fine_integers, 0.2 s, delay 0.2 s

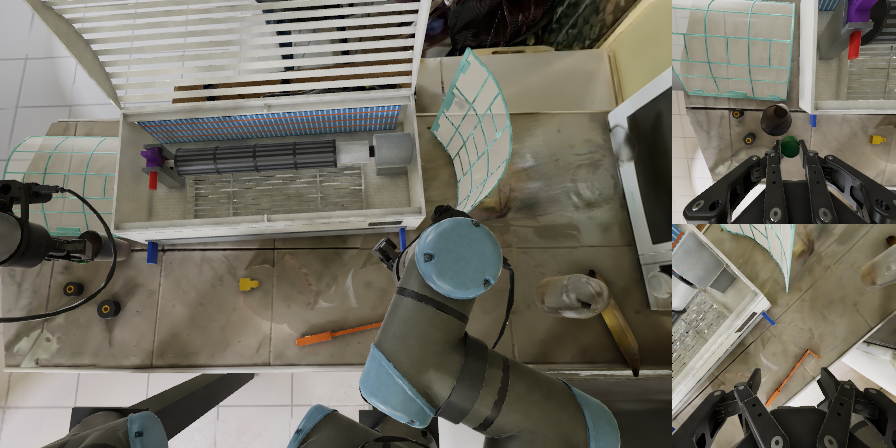R 337 -310 194, 0 0 -100, -67 -74 0, 87. L 388 305 160, 0 0 -100, 4 -100 0, 30. Camera 295 -217 852, 21 4 -98, 0 -100 -5
33741,-31032,19417,29271,-11362,33,8714,38775,30493,16045,-31368,-677,42,3017

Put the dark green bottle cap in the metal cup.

33727,-31016,19382,29283,-11365,27,8758,38981,33064,16766,-31336,-647,24,49
